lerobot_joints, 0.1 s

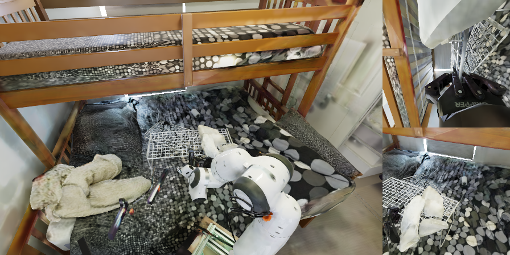R joints 66 0 8 -149 -145 117 73, 546 -266 318, 70 -72 -2, 0 3 -100, 8. Camera 73 351 1192, 45 -60 -66, -81 -59 -2
{"j1.pos": 66.4, "j2.pos": 0.4, "j3.pos": 8.5, "j4.pos": -148.7, "j5.pos": -145.1, "j6.pos": 116.5, "j7.pos": 72.6, "grip.pos": 9}

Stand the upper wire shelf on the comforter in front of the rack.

{"j1.pos": 68.4, "j2.pos": -2.7, "j3.pos": 10.4, "j4.pos": -157.4, "j5.pos": -143.0, "j6.pos": 109.2, "j7.pos": 75.4, "grip.pos": 0}
